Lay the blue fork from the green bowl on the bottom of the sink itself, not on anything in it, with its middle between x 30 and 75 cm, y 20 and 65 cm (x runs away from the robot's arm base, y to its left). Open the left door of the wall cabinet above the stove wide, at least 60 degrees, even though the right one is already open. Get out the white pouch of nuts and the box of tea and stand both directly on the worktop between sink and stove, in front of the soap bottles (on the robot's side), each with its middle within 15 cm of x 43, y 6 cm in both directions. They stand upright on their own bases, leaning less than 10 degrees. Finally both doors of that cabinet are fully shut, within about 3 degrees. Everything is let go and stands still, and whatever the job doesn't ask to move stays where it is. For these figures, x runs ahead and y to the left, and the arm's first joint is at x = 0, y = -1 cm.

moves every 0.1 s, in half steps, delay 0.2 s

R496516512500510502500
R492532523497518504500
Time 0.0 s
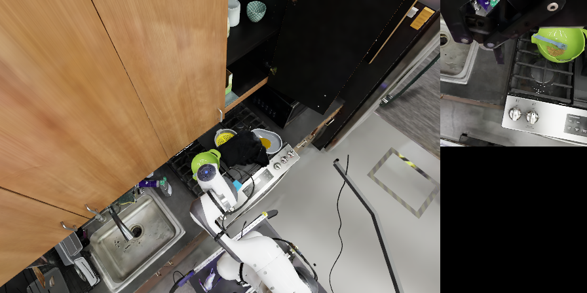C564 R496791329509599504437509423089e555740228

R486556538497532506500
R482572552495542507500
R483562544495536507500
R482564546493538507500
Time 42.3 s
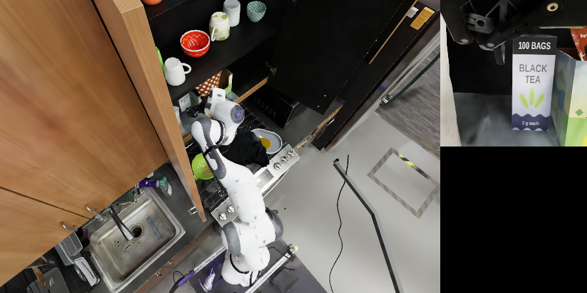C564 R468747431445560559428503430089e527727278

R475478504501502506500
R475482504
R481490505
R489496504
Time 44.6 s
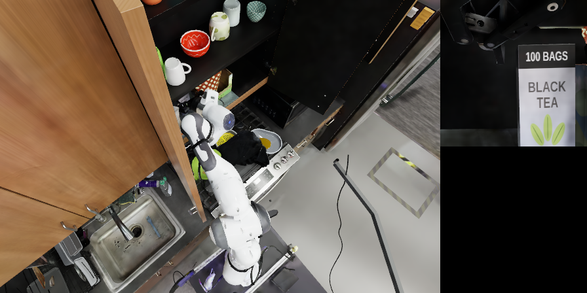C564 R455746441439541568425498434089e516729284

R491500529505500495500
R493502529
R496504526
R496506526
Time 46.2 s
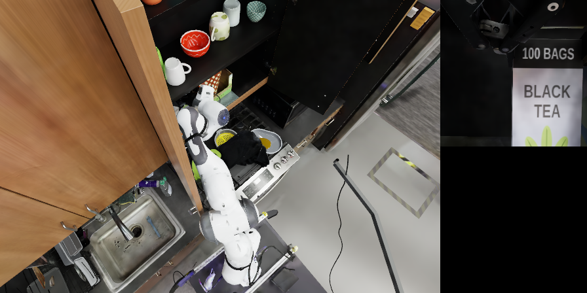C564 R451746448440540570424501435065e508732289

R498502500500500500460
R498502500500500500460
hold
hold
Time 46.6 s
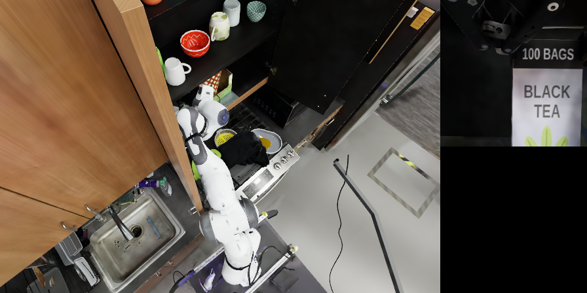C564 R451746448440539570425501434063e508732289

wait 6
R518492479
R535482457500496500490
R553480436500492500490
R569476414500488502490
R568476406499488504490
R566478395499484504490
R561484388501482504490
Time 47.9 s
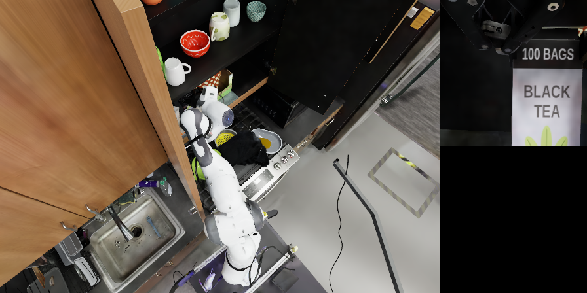C564 R457745445440541569425502434063e514730286

R559488384501482504490
R544492404501484504490
R546494402502484502490
R548496402502484502490
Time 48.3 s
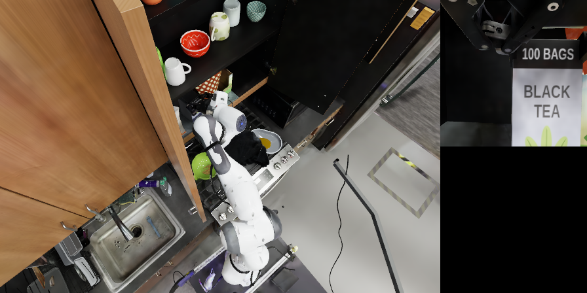C564 R466744434436541565429501430063e528727278

R555500397502484500490
R545498412502486502490
R547498406502484502490
R548498402502484502490
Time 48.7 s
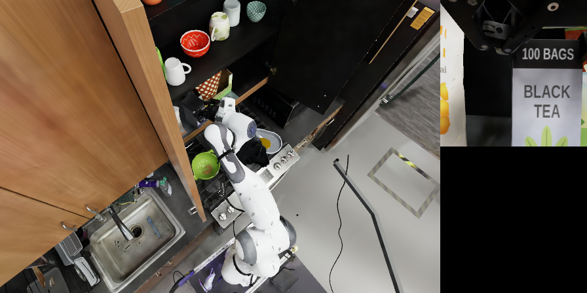C564 R473744424433540562432501426063e540728270

R553502395502482500490
R543500412502486500490
R543506408502484500490
R542514403502482500490
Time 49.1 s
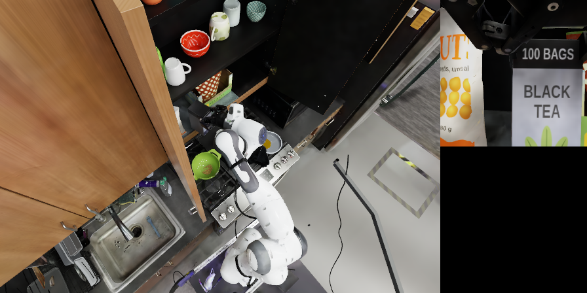C564 R480744415430540559436500423063e549730262

R545524398502480500490
R536518415502484500490
R527534417504482501490
R519550420504478501490
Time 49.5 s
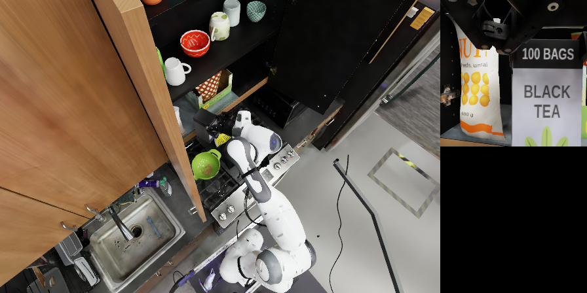C564 R487746405426540554441500419063e556733255

R513570417502474498490
R511558433502478500490
R505564442502478500490
R496570447502478500490
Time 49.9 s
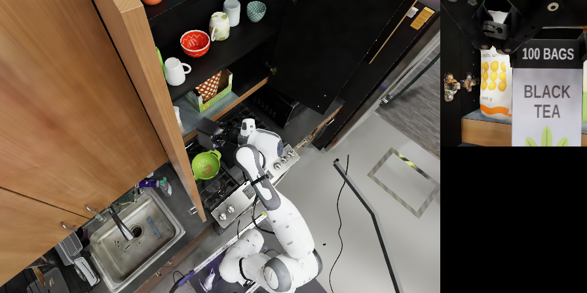C564 R490753396422540548448500415063e562736249

R488584449502476500490
R487568457502478500490
R480570458502478502490
R476570458503476505490
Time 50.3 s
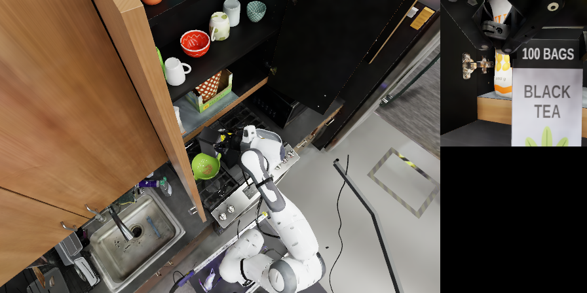C564 R491764391419541542454500411063e566739247

R475580455503472505490
R476562462501476504490
R476564460501476504490
R474568459501476504490
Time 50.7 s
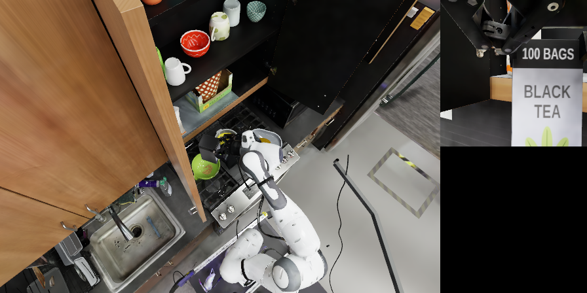C564 R490775387416542535462501408063e569741248

R472580457503474505490
R474564461501476504490
R470566459501476506490
R467568456501474506490
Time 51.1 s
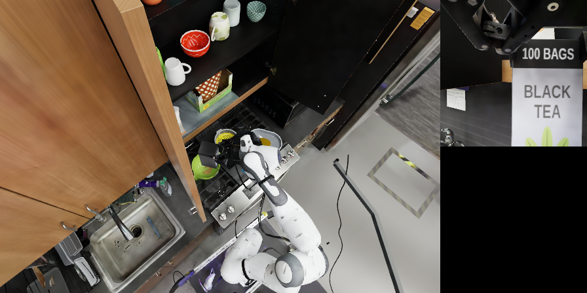C564 R488786384414542528469501405063e571742251

R463578454501472504490
R466564458501476504490
R461564455501478504490
R455566452501478504490
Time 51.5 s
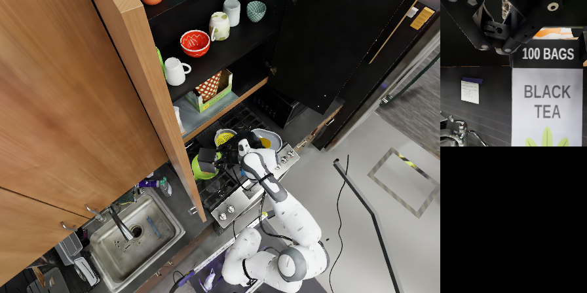C564 R486797381411541521477500403063e574743255

R448576447501476504490
R455560454501480504490
R447560453501480504490
R441560452502482502490
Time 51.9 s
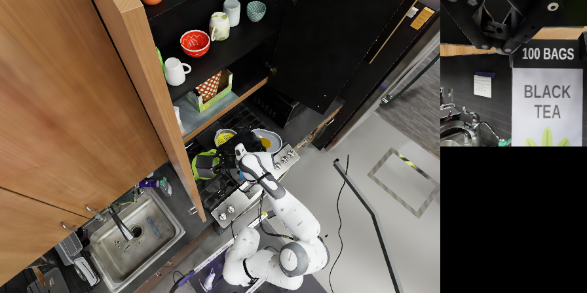C564 R482807376410540514485500401063e576744259

R431566448502482502490
R440554456502486502490
R435552453501488504490
R429548452501488506490
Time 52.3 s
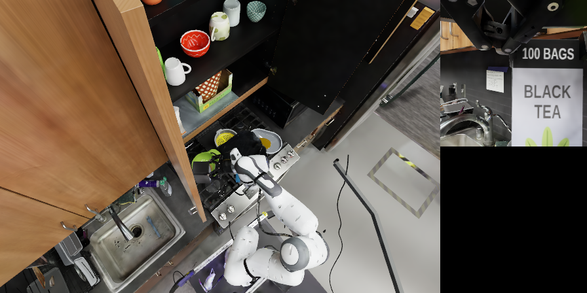C564 R476815370409541508492501400063e577745263

R418552444501488506490
R429540452501490506490
R423536449499490506490
R421534447501490508490
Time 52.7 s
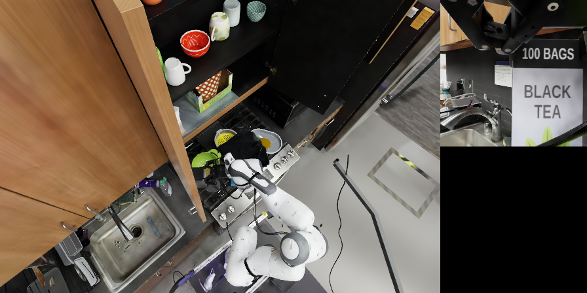C564 R469823365409541504496501400063e577746268

R412538441501490508490
R425530447501492508490
R426536445499492508490
R428544446499492508490
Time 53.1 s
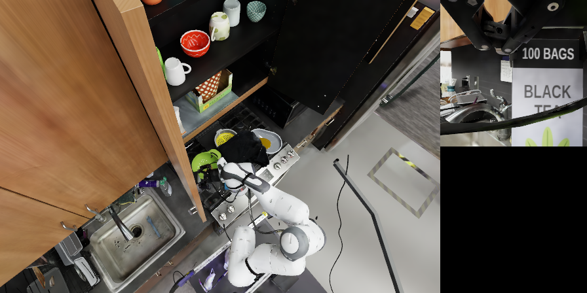C564 R460829360409541502499501400063e578747274

R422554443498492510490
R433542449498492510490
R437552451498492510490
R441560454500492510490
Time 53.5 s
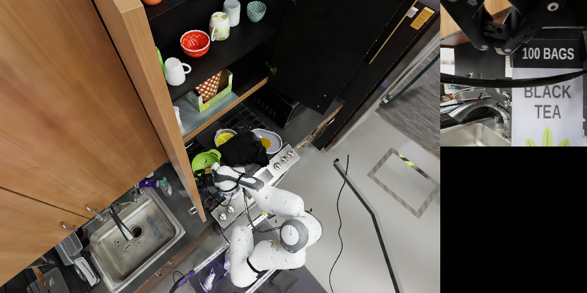C564 R453836356409542500500501400063e578749282

R441574454500492510490
R446558457498492510490e517570584
R450562460496494510490e517578584
R457570467499494508490
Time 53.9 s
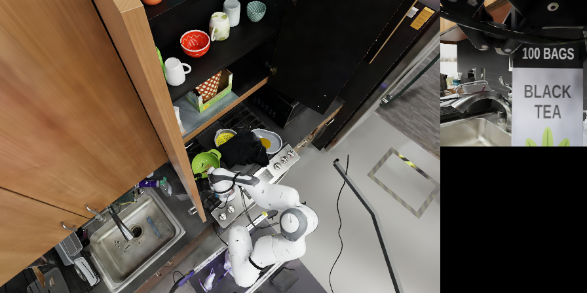C564 R448845353409541499502502400063e579755292

R462584474499494508490
R464566474499494508490
R460570473496494510490
R460576473496496510490
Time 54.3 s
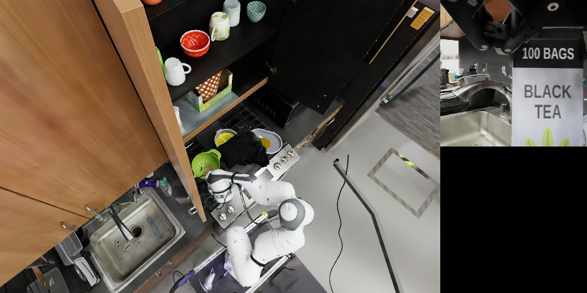C564 R446856351409541499502502400063e580763301

R460584473497494508490
R460572471497494508490
R458564471499494508490e510606554
R458556471499494508490
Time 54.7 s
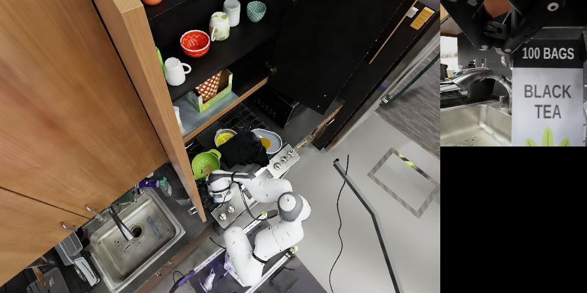C564 R445867351409541499502501400063e581772309

R460552469499492506490
R461546467499492506490
R461540465499492506490e503580529
R463534466501490506490e504574525
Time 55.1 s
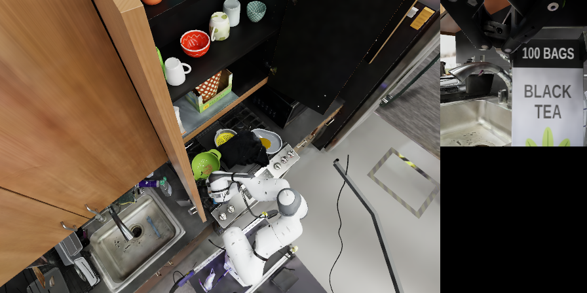C564 R444875351408540500501501400063e582781313

R463528464499492506490
R463526464497492506490
R461524463495492505490
R461524463495492503490
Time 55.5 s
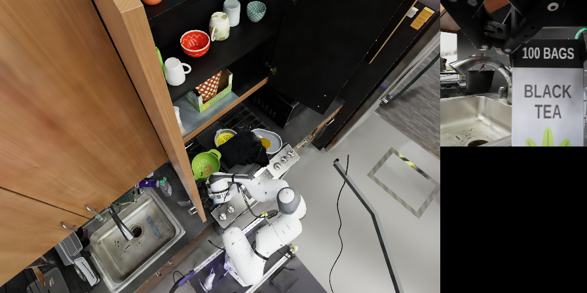C564 R444880351408540500501502400063e583787315

R462520461497492504490
R462516461497492504490e495544517
R464510460497490504490
R464508460497490504490
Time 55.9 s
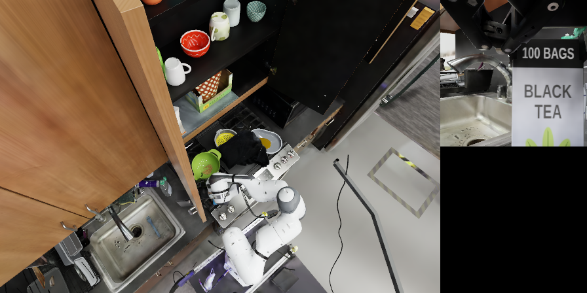C564 R444882352408539500501502400063e584790315

R466506460497492504490
R466506460495492503490
R470506463495492503490
R478504472496494501490
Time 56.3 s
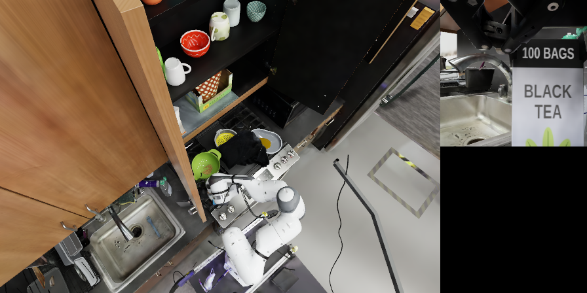C564 R443883351408539499502502400063e584792316

R490500484
R501498496e505504497
R506498501e507500493
R508498503
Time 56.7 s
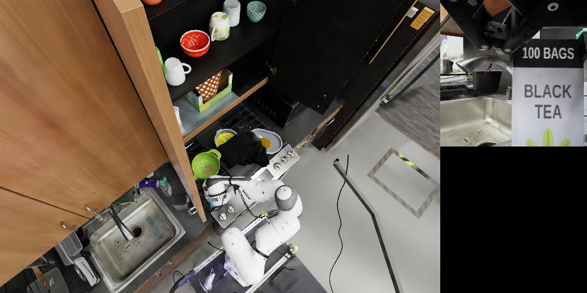C564 R439884346407537495505500400063e582795318

R508496501
R506496501
R506496499
R504496499
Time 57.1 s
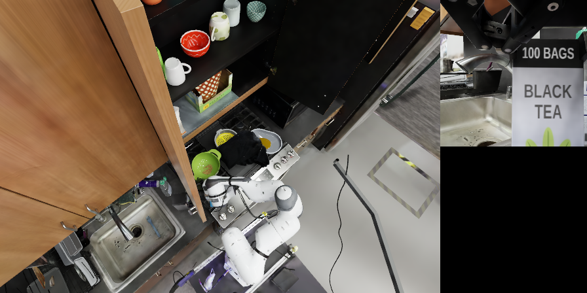C564 R439884347408538495505500400063e583795318

hold
hold
hold
hold
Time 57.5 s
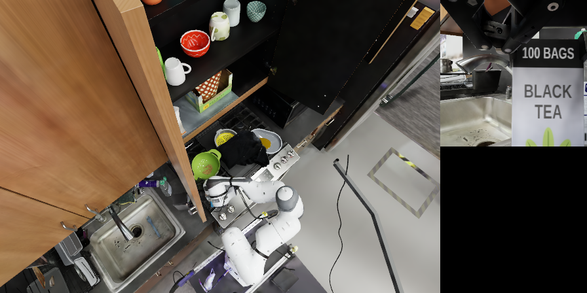C564 R440884347408538496505500400063e583795317

hold
R498506502
R498512502
R498520502
R498526502
R496524501
R493520503
R493516505502500500526
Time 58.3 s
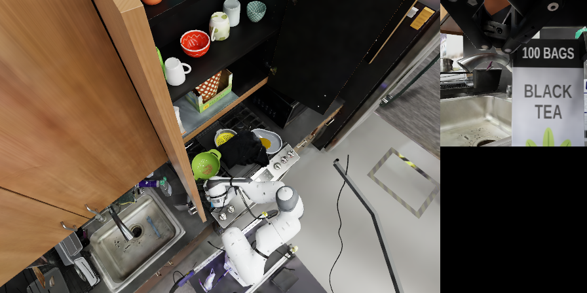C564 R440885346408538496505500400063e584795317

R495516505502500500526
R495516505502500500526
R495516505502500500520
R497516506502500500510
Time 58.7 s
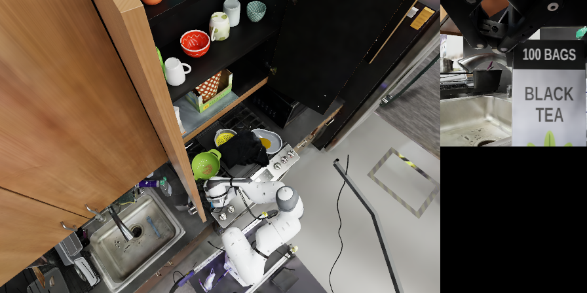C564 R440885346407538496505500400074e584796317

R497514506
R497510504
R498506502
hold
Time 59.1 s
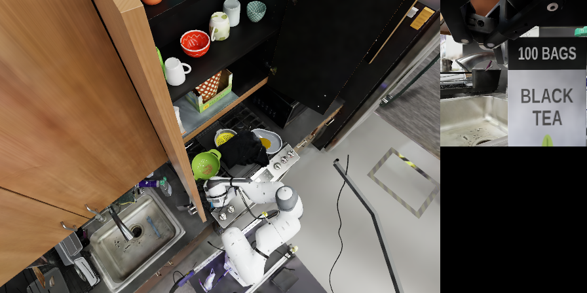C564 R440886347407537496504500400089e584798318

hold
hold
hold
hold
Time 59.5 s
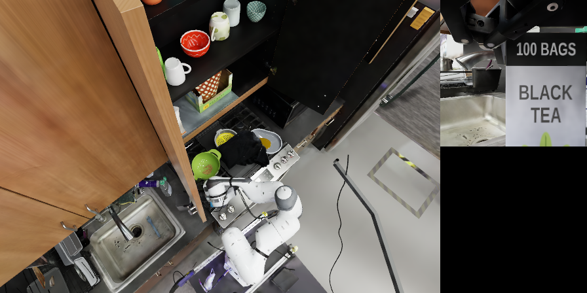C564 R439887347407537496505501400089e584798317

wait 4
R527480498
R553464500
R586434506
R614406506
R623384514497500495500
R621376515493498491500
R609374517492496487500
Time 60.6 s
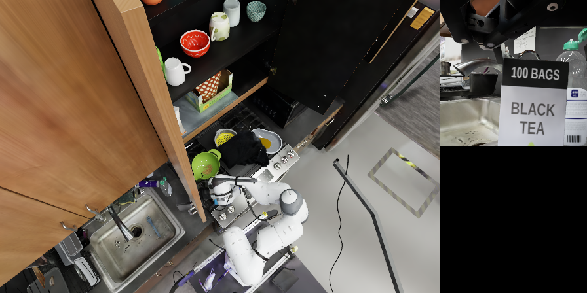C564 R448879351406535499503504400089e587788310

R595380515491494482500
R586386518491494480500
R582388521491494480500e443370391
R580388529491494482500e445396402
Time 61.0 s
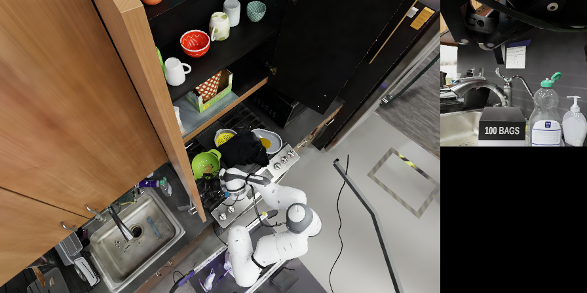C564 R463858359407536501501505400089e588766292

R581384537492496487500
R574380544491498491500
R569374548491498492500
R558370552491498494500
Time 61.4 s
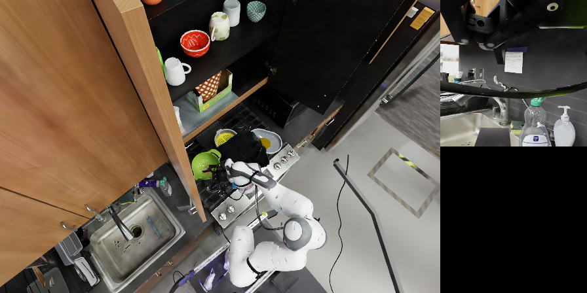C564 R473840365409541499503505400089e582752278

R550366555493498495500
R539364557492498497500
R533362558492498499500
R525362559492498501500
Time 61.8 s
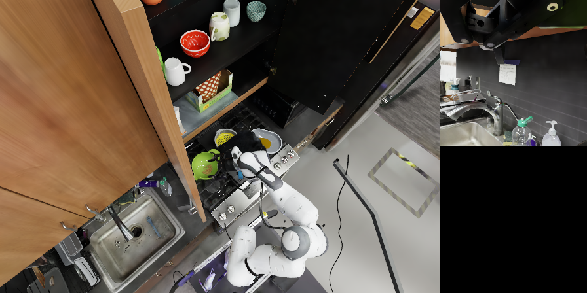C564 R481819374409541500502504400089e579748271

R518360562491498503500
R506358564493498505500
R495356568493498507500
R485352568492498509500
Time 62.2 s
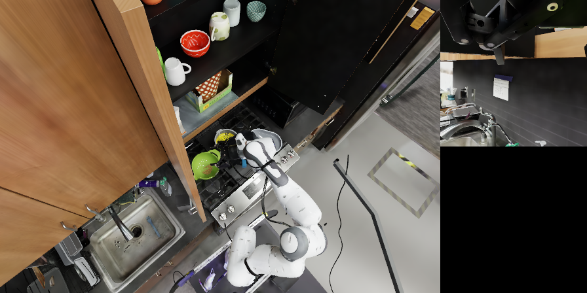C564 R484799384408539500502504400089e577746272

R483350570492498511500
R485352570492498511500
R486352573492498511500
R479354569492498511500
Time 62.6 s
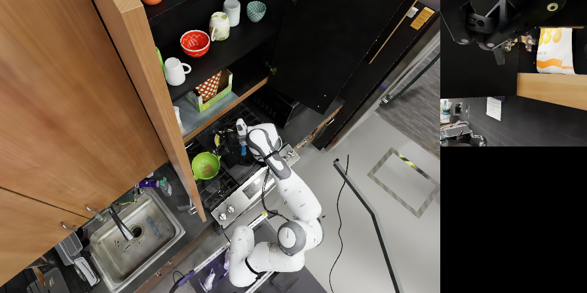C564 R482778394406534500502504400089e575746278

R469352564492498511500
R440364545493498507500
R416374529493498503500
R433416514492498499500
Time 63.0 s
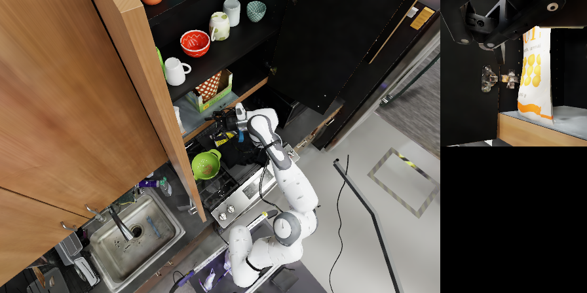C564 R478757404404527500501504400089e572746287

R460452510492500497500
R491480509494502497500
R509490509494502499500
R515492508494502501500
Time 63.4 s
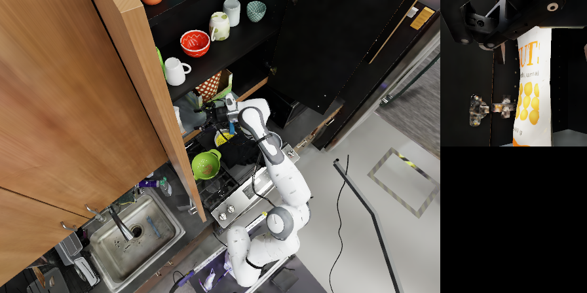C564 R467745405403526498503504400089e566744293

R513492506494502501500
R508492501
R500494498
R496498497
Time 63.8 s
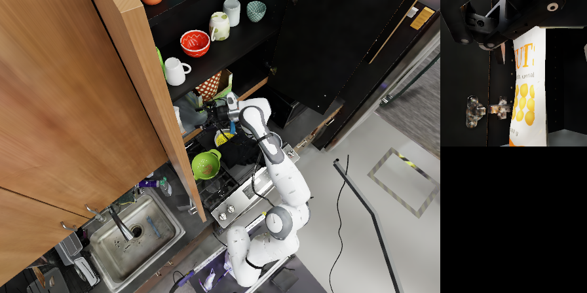C564 R468744407403525499502502400089e565744293

R494502497
R496502499
hold
hold
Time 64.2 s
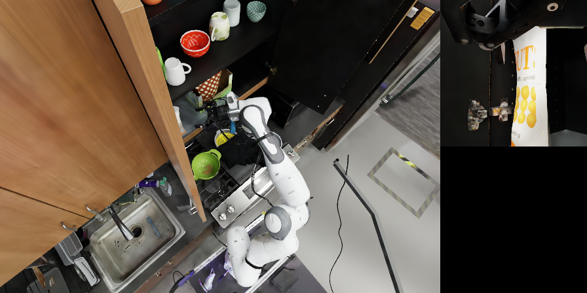C564 R468744406403526498502501400089e565743293

hold
hold
hold
hold
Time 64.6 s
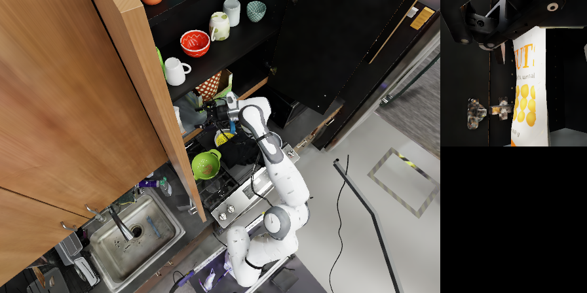C564 R468744406404526499502501400089e564743293

hold
R478500497
R458500497
R436500496
R423502500
R418506505
R418508507
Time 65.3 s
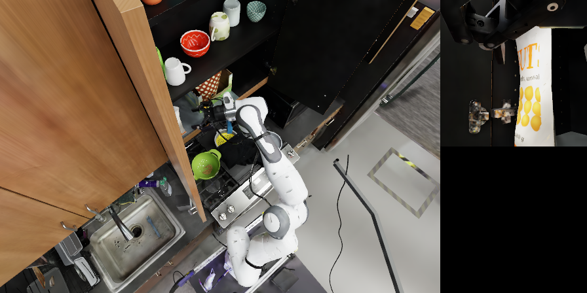C564 R463743405403525496504501400089e563743294

R424512508501506496500
R434512510501506496500
R445514511500506498500
R455512513500508498500
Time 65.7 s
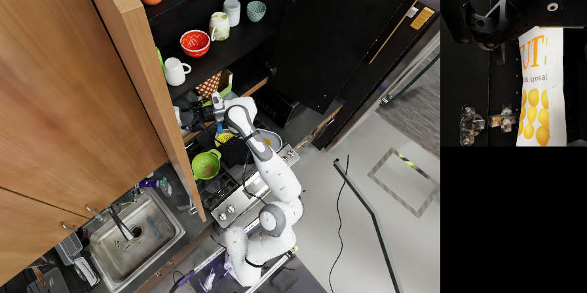C564 R451743404403525495505501400089e559742297

R466510513500508498500
R472508512500508498500
R476510512500506498500
R478510513500506498500
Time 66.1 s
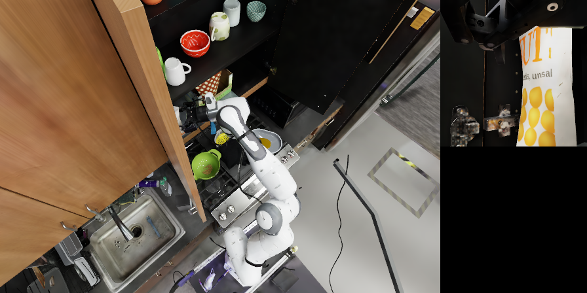C564 R445743404403525495505501400089e556741298

R478510513500506498500
R478506513500508498500
R480504513500508498500
R486506514500508498500
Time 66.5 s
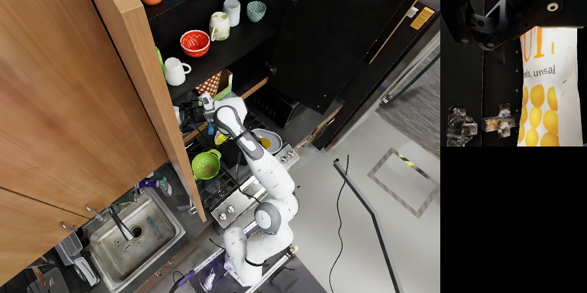C564 R442743404403525495506501400089e555741299

R492506513500506498500
R494506513500506498500
R496506514500506498500
R496504514500506498460
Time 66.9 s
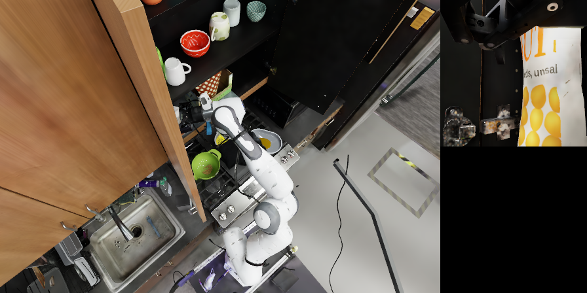C564 R440743404403526495505500400089e554741299

R496504512500506498460
R497504508500504498460
R497502504500502500460
R500502500500502500460
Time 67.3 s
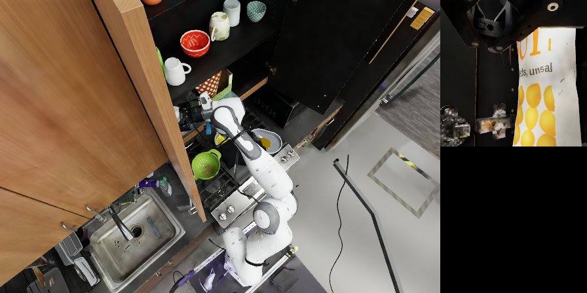C564 R440744405403526497503500400072e554741300

R500502500500500500460
R502504500500500500460
R500504498500500500461
R500504498500500500467
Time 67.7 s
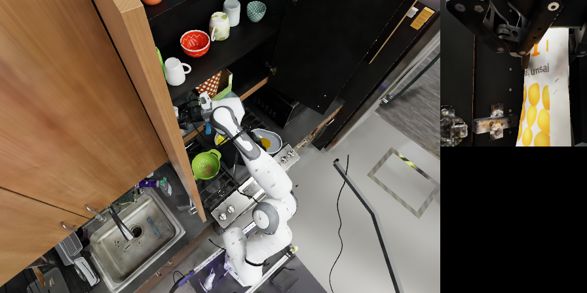C564 R439744406404526498502501400036e553741299

R500504498500500500467
R500504498500500500467
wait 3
R500504498
R500504498
R500504498
R500504498
R500504498
R501504496
R501504496
R503504496
R502504498
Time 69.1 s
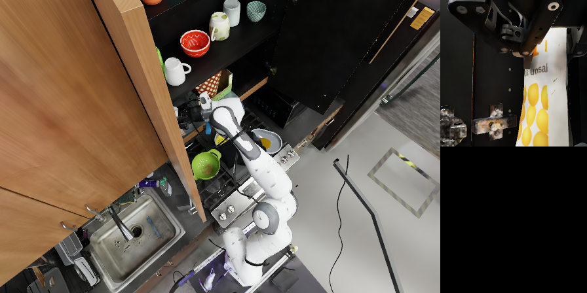C564 R439744406403526498502501400033e553741299

R502504498
R502504498
R502504498
R502504498
R502504498
R524492500
R548480504
R573476489
R591474476500496500490
R579472472
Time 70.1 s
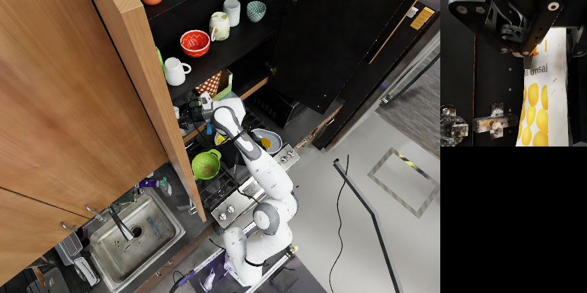C564 R442744406404526498502500400033e554740298

R575470461502494502490
R572470455504494503490
R560468457504494503490
R566470452504492503490
